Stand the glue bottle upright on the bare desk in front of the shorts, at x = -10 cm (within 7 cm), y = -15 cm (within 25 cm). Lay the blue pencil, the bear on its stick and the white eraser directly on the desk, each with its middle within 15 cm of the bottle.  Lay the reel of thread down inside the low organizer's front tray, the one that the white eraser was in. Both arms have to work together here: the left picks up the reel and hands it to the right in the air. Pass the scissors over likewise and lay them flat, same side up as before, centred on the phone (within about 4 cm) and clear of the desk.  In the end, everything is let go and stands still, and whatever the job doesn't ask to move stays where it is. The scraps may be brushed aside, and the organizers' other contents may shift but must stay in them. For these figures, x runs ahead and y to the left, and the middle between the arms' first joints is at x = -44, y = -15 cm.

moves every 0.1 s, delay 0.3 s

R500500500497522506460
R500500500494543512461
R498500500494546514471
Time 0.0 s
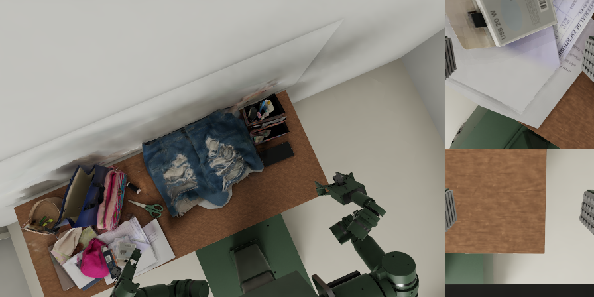C585 R607831249487596526592502539087e630818206 L409831168492597523548483586086e460805145

R498500500494547514491
R499500499493547514507
R499500499493547514500
R498500500494547513500
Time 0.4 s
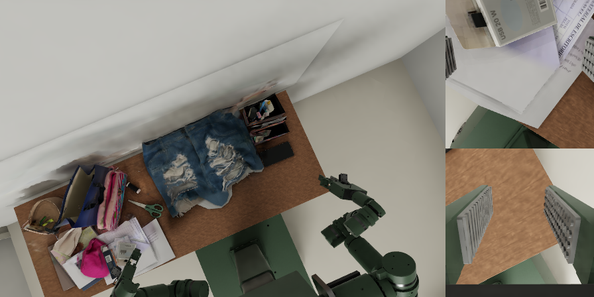C585 R607831249487595527592522468043e620818203 L409831168492597523548483586086e460805145

R498500500494547513500
R499500500493547514500
R498500500493546514500
R498500500494547513500
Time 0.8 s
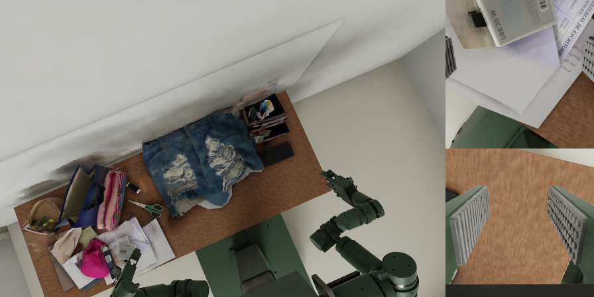C585 R607831248487595527530530409046e606816199 L409831168492597523548483586086e460805145

R499500499494547513500
R499500499494547514500
R498499500494547514500
R498499500496525508500
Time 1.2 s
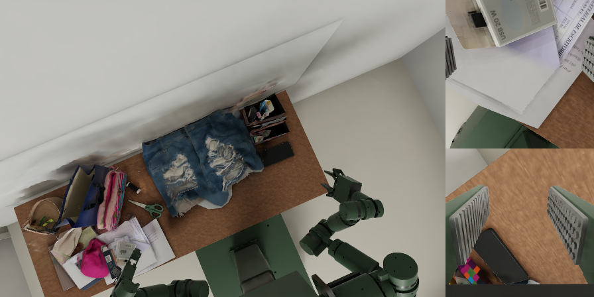C585 R607831248488595527462521410046e596813197 L409831168492597523548483586086e460805145

R499500500499503502500
hold
hold
hold
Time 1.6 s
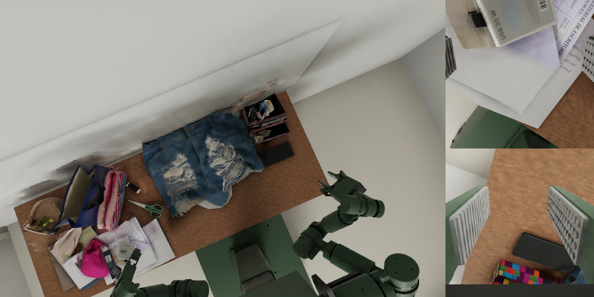C585 R607831248487595527428509432046e589809196 L409831168492597523548483586086e460805145

R498499501e500500499
R495497505501501500500e499499500
R491494510502503500500e499499501
R485492514502504501500e499498502
R481489517502505502500e498497504
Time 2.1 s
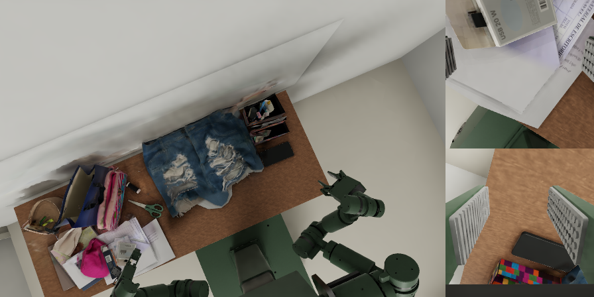C585 R606830249487595528427510432046e589809197 L409831168492597523548483586086e460805145

R477487518503505502500e498496504
R473486519504506502500e498497503
R469485518503507503500e497496504
R466485517503506503500e497495505
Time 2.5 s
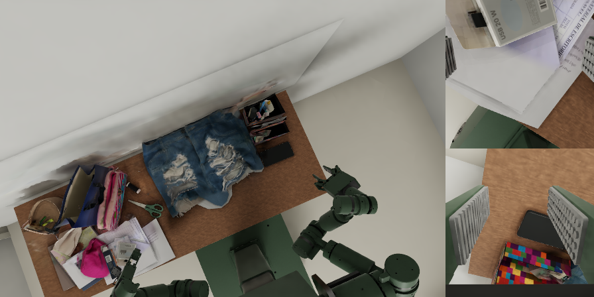C585 R597825257487594533422511439046e588808198 L409831168492597523548483586086e460805145

R465485515503506504500e497495505
R464486512502507504500e497495505
R464487510502507504500e497495505
R465489508502506504500e497496504
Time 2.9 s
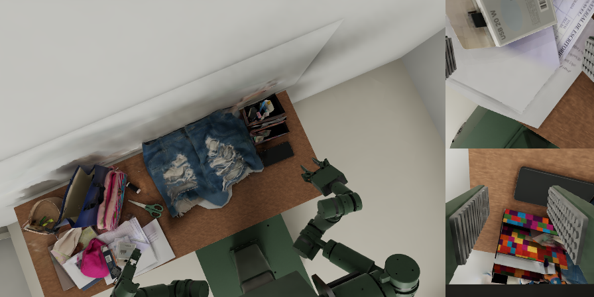C585 R580818265486591539414508449046e587806200 L409831168492597523548483586086e460805145

R467491505501506504500e497496504
R471492503501506504500e497496503
R475494502501505503500e498496503
R479496501500504502500e498497503
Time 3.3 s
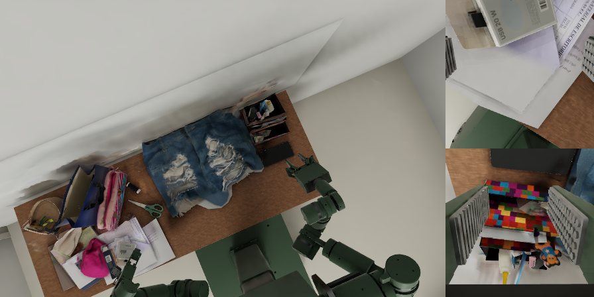C585 R567814268484589542409504458046e586804201 L409831168492597523548483586086e460805145

R485497500500503502500e498497502
R492498500e499499501
R497500500e500500500
hold
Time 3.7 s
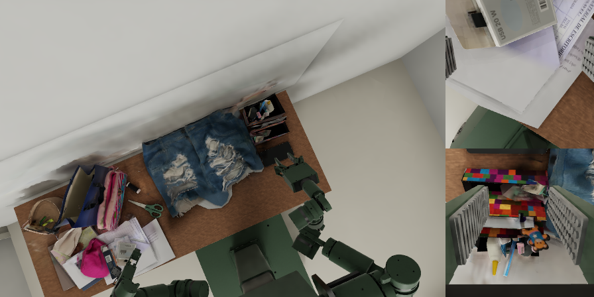C585 R558812268483588544407500464046e585803202 L409831168492597523548483586086e460805145

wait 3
R499501503e501500502
R494506510499500499500e502498507
R489512520497500498500e504496513
R486519526496500498500e506495518
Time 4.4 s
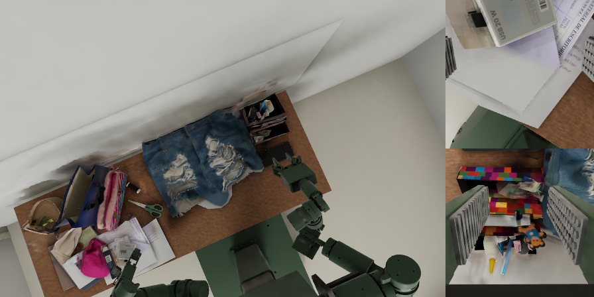C585 R556812269483588544407500464046e585802204 L409831168492597523548483586086e460805145

R485525529494501498500e508494521
R486531530492502499500e508491523
R487534529491504500500e509491523
R490535524489505501500e510490523
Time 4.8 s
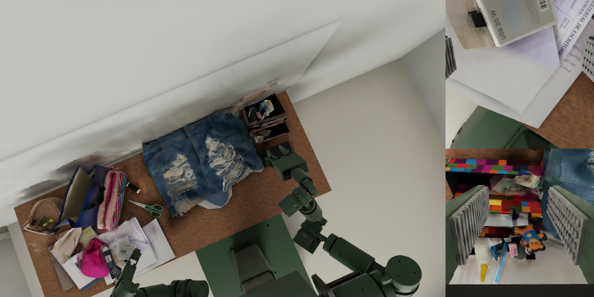C585 R550820279486591538407500464046e588800210 L409831168492597523548483586086e460805145

R494533519489505503500e510490521
R496529515490506503500e509492517
R498522510492505503500e506493513
R499511506496503502500e504497507
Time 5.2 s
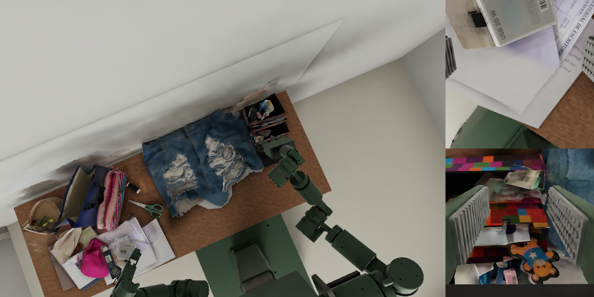C585 R545836290485596524405492471046e591796219 L409831168492597523548483586086e460805145

R500504502e501499502
hold
hold
hold
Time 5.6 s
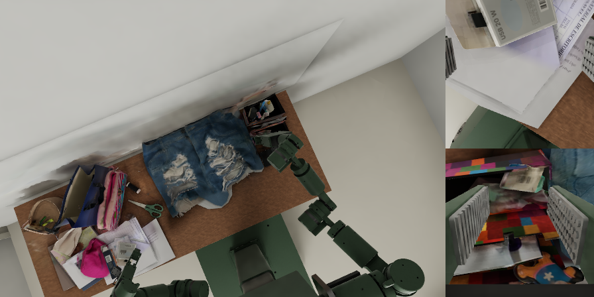C585 R544842293483597518404488477046e594794223 L409831168492597523548483586086e460805145

hold
R499505502
R498510505
R498511505
R498511504
R498512504
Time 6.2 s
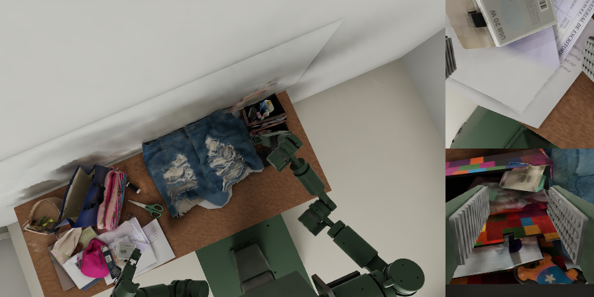C585 R543845294483597518404488477046e594794223 L409831168492597523548483586086e460805145

R498512505
R498510503
R499508501
R500508500
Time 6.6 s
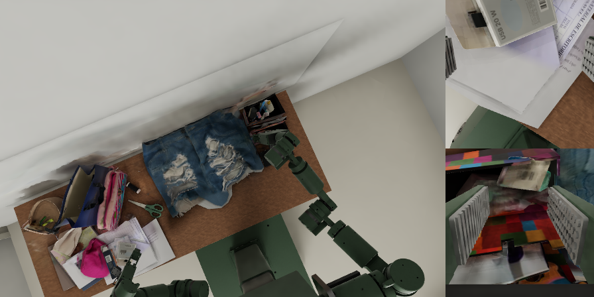C585 R542849296483597518404488477046e594795223 L409831168492597523548483586086e460805145

R500507500
R500505499
R500503498
R500502498
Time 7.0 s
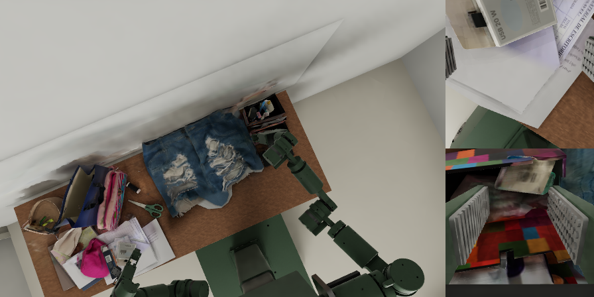C585 R542852297483597518404487477046e594795223 L409831168492597523548483586086e460805145

R500501498
R500501499500500500495
R500500500500500500495
R500500500500500500495
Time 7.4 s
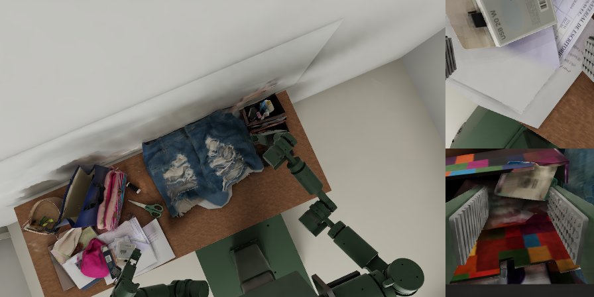C585 R542853296483597518404488477046e594796222 L409831168492597523548483586086e460805145

R500500500500500500491
R500500500500500500491
R500500500500500500491
R500500500500500500491
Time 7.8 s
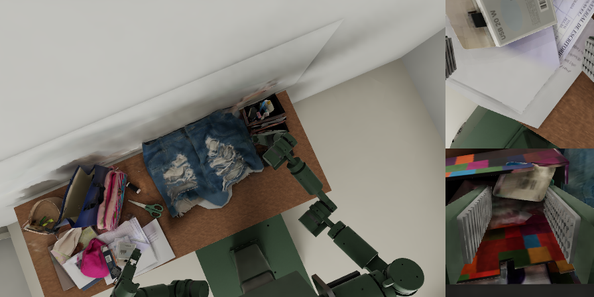C585 R542853296483597518404488477038e594796222 L409831168492597523548483586086e460805145

R500500500500500500495
R500500500500500500495
R500495500500500500495
R499490501500500500505
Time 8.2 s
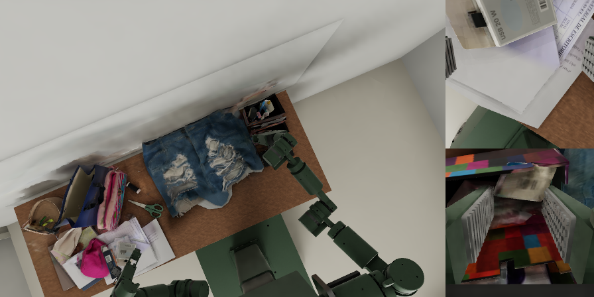C585 R542853296483597518404488477037e594796222 L409831168492597523548483586086e460805145

R499488502
R499488501
R499489501
R499489502500499500500
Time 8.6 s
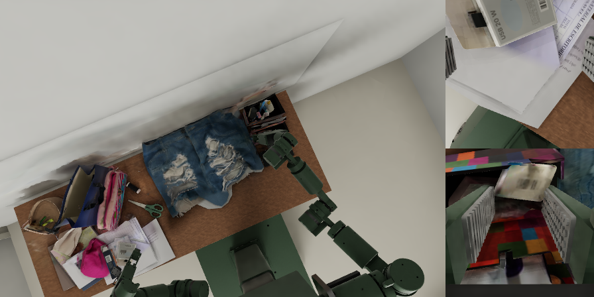C585 R542850296483597518404488476037e594795223 L409831168492597523548483586086e460805145

R499488501500496500500
R500488501500493500500
R500488501500490500500
R500488500500487500500
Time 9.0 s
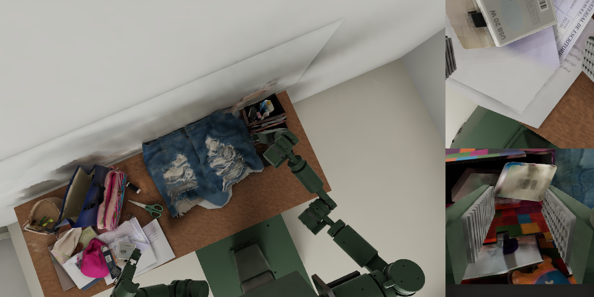C585 R541845296483597517404488474037e593792225 L409831168492597523548483586086e460805145

R500488501500485500500e508492512
R500488501500485500500e508491512
R501493501500492500500
hold
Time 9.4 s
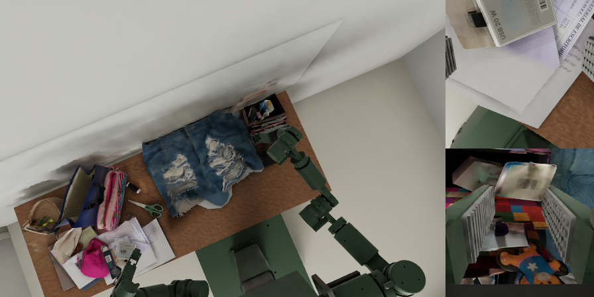C585 R541840296480597513412487455037e594789228 L409831168492597523548483586086e460805145

hold
hold
R499502496501499500500e500504497
R493506483501494499500e500510492
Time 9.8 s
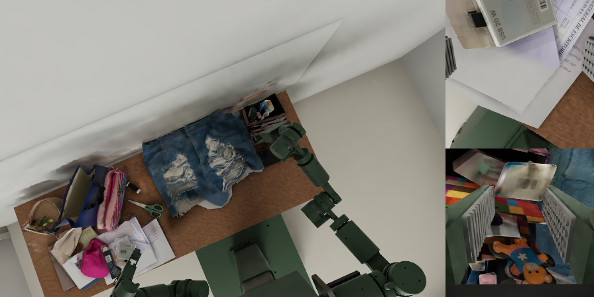C585 R541838296479597511415488449037e596788230 L409831168492597523548483586086e460805145

R486510465501488498500e499515486
R481513448501483497500e499522479
R477516432500479498500e499525473
R476516419500475499500e500527468
R477514409500473499500e500526466
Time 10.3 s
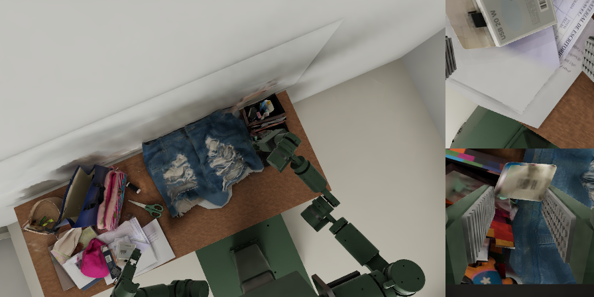C585 R536842282480598510425491435037e596794224 L409831168492597523548483586086e460805145

R481510405499473500500e501523465
R486506408498474501500e501520467
R491503419497478502500e501516471
R495500438498483502500e501511477
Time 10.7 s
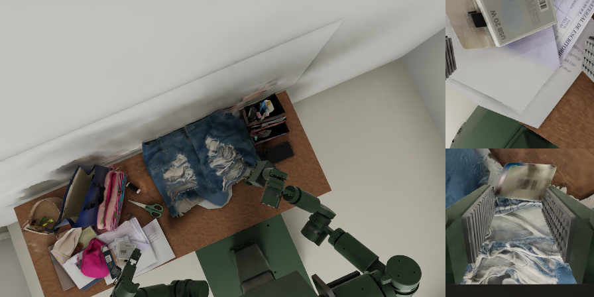C585 R526847243479598501457491410037e596805211 L409831168492597523548483586086e460805145

R498499464499490501500e501506486
R499500487499497501500e500502495
R499500498
hold
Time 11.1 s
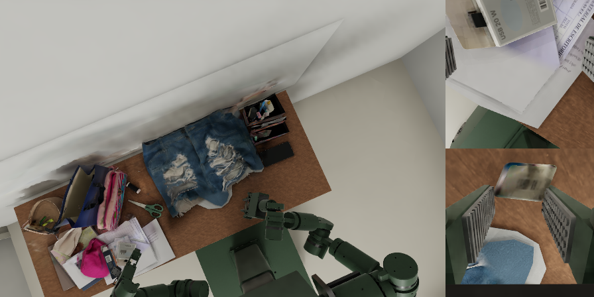C585 R524848216478597492481488403037e596810201 L409831168492597523548483586086e460805145

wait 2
R500505498500493500490
R499509496500486500490
R500510496500485500490
R500511496500485500490
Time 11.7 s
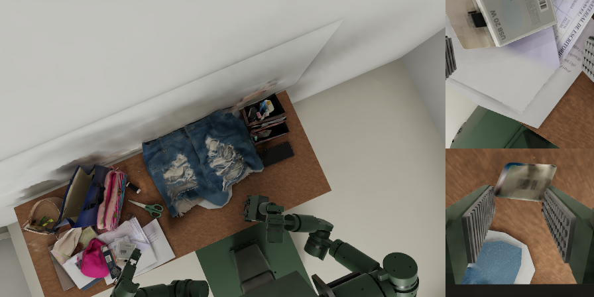C585 R523849215477597491487487402037e596810201 L409831168492597523548483586086e460805145

R500511496500485500490
R500510496501485500490
R500510497501487500490
R500510497500489499490
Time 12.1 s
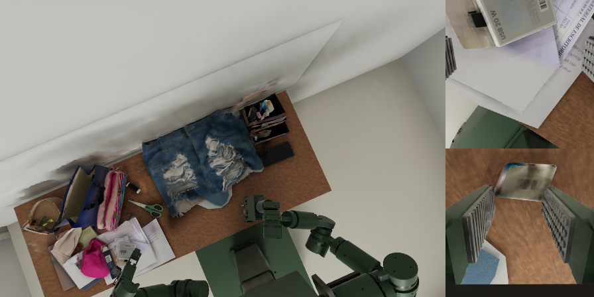C585 R523853213480597485511487401037e598810203 L409831168492597523548483586086e460805145

R500507498500493499490
R500505500500496500490
R500505500
R500504500
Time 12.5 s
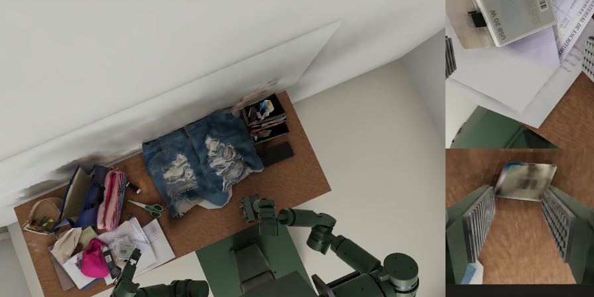C585 R523857212483597483527488404037e598809205 L409831168492597523548483586086e460805145

R500502500500500500518
R500500500500500500518
R500500500500500500515
R500500500500500500505
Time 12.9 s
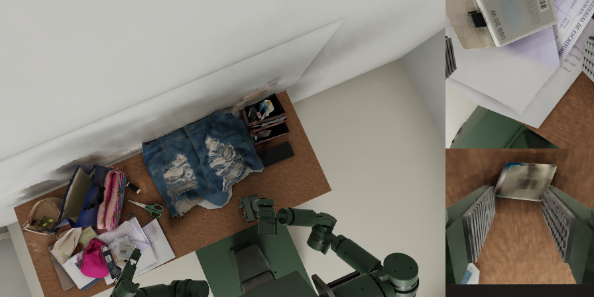C585 R523859212483597482529488405039e599809205 L409831168492597523548483586086e460805145

hold
hold
hold
R500496500
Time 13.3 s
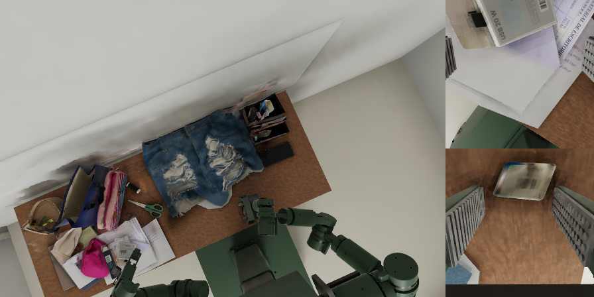C585 R523859212483597482529488405053e598809205 L409831168492597523548483586086e460805145

R500491500
R499489500
R499489500
R500489500500501500532
R500489500500501500532
R499489500500500500524
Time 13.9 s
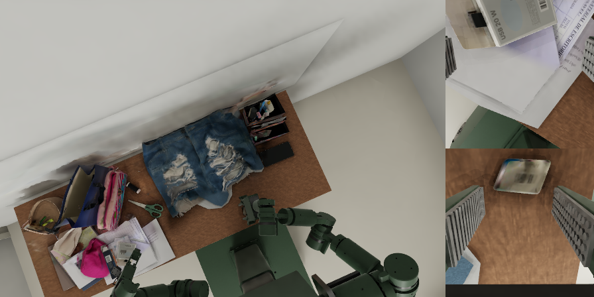C585 R523855212484597482529488405053e597808206 L409831168492597523548483586086e460805145

R499488500500500500507
R500488500
R500489500
R499494500
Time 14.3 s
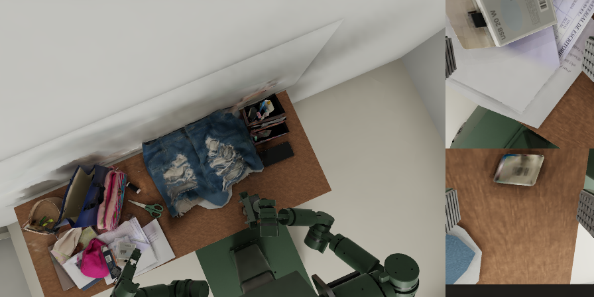C585 R523850212484597483528488405084e595807207 L409831168492597523548483586086e460805145

hold
hold
hold
L498499504500501501500e498500501
